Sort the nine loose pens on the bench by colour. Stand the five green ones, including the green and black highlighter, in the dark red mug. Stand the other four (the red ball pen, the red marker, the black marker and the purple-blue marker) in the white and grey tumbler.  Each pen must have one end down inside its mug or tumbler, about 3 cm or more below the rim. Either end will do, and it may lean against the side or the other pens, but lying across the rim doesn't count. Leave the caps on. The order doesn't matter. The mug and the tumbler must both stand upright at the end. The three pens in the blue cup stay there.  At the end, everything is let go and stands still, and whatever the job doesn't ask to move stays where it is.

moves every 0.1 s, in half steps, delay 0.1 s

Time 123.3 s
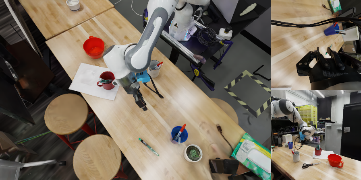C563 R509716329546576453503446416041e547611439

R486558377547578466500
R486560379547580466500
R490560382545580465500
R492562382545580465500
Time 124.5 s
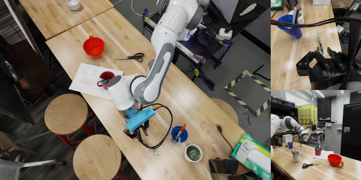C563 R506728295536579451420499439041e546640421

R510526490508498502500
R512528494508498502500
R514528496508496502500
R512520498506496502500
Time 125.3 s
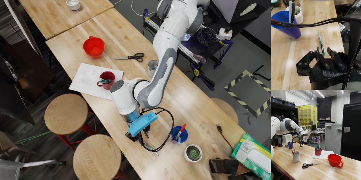C563 R507732293535582454421500439041e547645419

R498494504
R500496504
R502498504
R502498504
R502498502
R504498502
R504498502
R504498502
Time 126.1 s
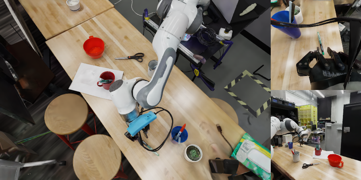C563 R506732293535582454421500439041e547645419

R504498502
R502498502
R502496502
R500496502
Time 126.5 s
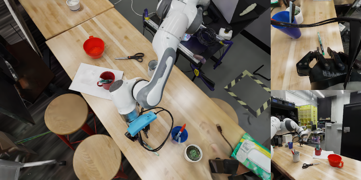C563 R507732293536581454421500439041e547645419

R500496502
hold
hold
hold
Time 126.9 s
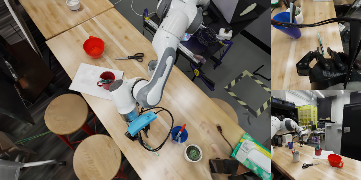C563 R507731293536581454421500439041e547644419

hold
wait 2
R502504492496494504500
R507506484494490508500
R511516474492486510500
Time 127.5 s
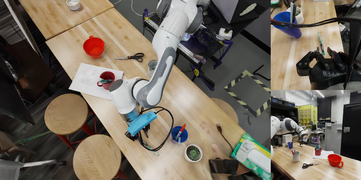C563 R507732294536581454421500438041e547644419

R513524468490486512500
R507534466492490510500
R501544468494494508500
R495544472496498508500
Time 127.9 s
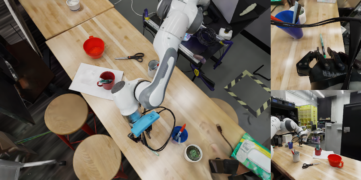C563 R510732292537581454425497434041e547645419

R491542476496498508500
R489532478494498506500
R489524478494498506500
R489516478494500506500
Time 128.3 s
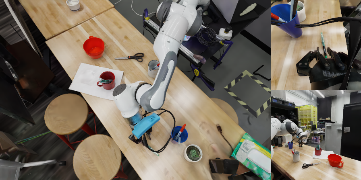C563 R511737292536581455426496433041e547648418

R489514478494500504500
R491512480494500504500
R491512480496500504500
R491510482496500504460
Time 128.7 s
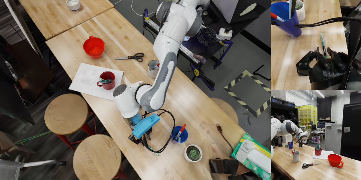C563 R511738291536582455425496433041e547649418

R493504482496498502460
R496498486496498502463
R498498492498500502472
R500498496498500500481
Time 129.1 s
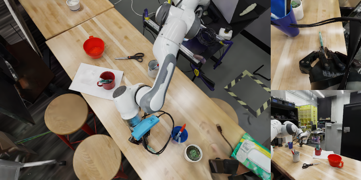C563 R509739289535581453426494433019e546652418

R502498500500500500490
R502498502500500500491
R502498502500500500491
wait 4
R500482504
R500466504
R493452518498494506491
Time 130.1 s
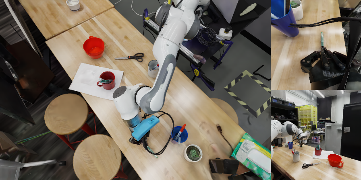C563 R509739289535581453426493433010e546652418

R485440530496490512491
R468432565489476528491
R455426599485464542491
R446422634482452555491
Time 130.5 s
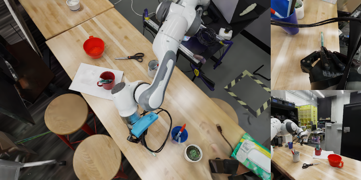C563 R506734289532581451430485430010e546649419

R443418662482444563491
R446414680484440570491
R450414690488436572491
R454412697492436572491
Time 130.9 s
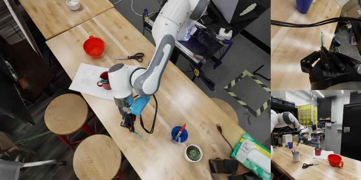C563 R490723306515583446463454419010e548627427

R456410697494434574491
R454408697498434576491
R452406695500434576491
R452406689501436578491
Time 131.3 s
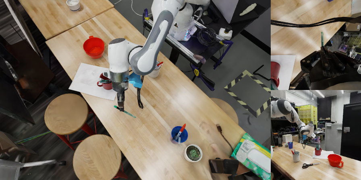C563 R477711330498583444510445417010e550608441

R452406685503436578491
R450412676507438580491
R450416670509438580491
R453430655512442576491
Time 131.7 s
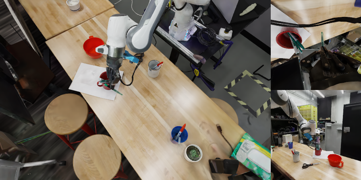C563 R463700355481580443554460426010e552596456

R453444639514446574491
R462466607512454560491
R471484579510462550491
R484498546509474534491
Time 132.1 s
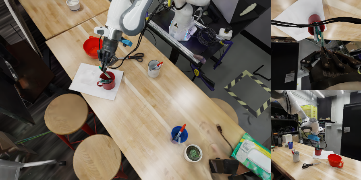C563 R453693375468574441579487440010e553591467

R493506522505482522491
R502502504504490514491
R504496498502494508491
R502494496502496506491
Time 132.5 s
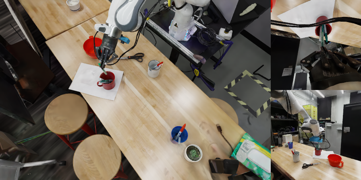C563 R451695380465572440585497447010e553591468

R502494498502496504491
R500494498
R500494500
R500494500
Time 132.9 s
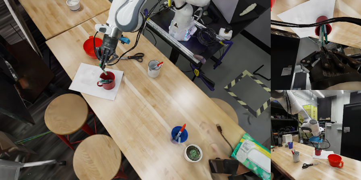C563 R452695379464572440585498447010e553591468

R500494500
R500494500
R500494500
R500494500
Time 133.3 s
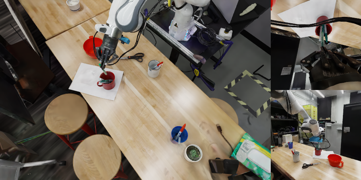C563 R452695379464572440585500448010e553591468

R500494500
R502494498
R502494498
R502496498
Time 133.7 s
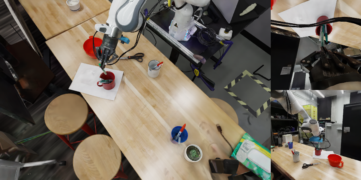C563 R451694379464572440586500448010e553591468

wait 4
R500510500
R500516498
R498534498
R498554498
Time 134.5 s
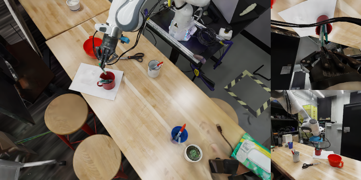C563 R452694379464571440586500449010e553591468

R496574498
R492584498
R486586494
R482584489
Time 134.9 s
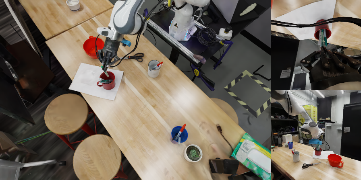C563 R453701380465572440585498448010e551592466

R482574487
R482566487
R482548485
R482534485
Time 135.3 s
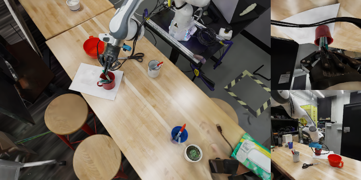C563 R453712381465573441585499447010e547596461

R484522487
R486514488
R488510490498498504518
R488510490498498504518
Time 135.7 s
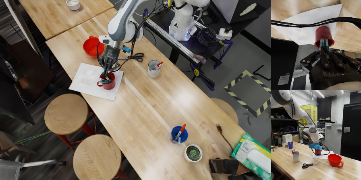C563 R453714380465573441585499448010e546597459

R488510490498498502518
R488510492498498502508
R490510494
R492510496
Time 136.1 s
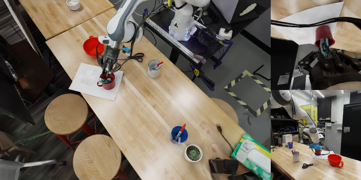C563 R452714379464572440585499448028e546598459

R494506498
hold
hold
hold
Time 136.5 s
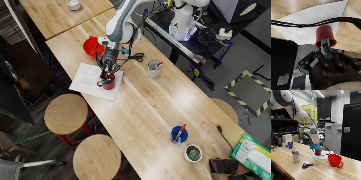C563 R451716379464572440586500448027e545598458

R502496502
R504498502
R504498502
R504498502
R504498502
R504498502
R504498502
R504498502
R504498502
R504498502
R504498502
R504498502
R504498502
R504498502
R502498502
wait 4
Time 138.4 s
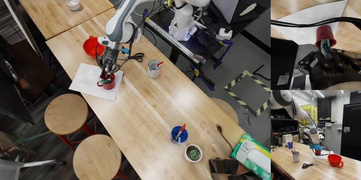C563 R451715379464572440586499448027e545598458

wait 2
R504484504
R508466510
R511428518
R517396527
R517392527
R519402527
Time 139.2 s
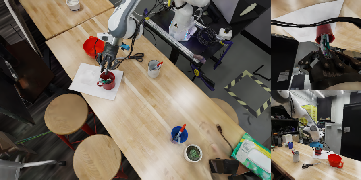C563 R452707380465571439587500450027e548595463

R519420525
R517434523502506498500
R513450518502506498540
R510460514502506498540
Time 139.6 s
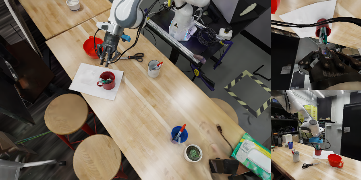C563 R454694383465571439587500450029e554590471

R506476510502506498540
R502486506502504498531
R498494504502504500523
R496498502502504500514
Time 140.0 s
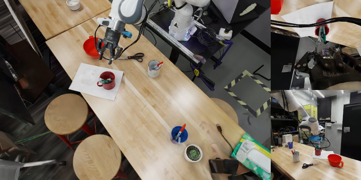C563 R455690385465571439587499450061e557588475

R494498500502504500505
R494498498
R494496498
R496498498
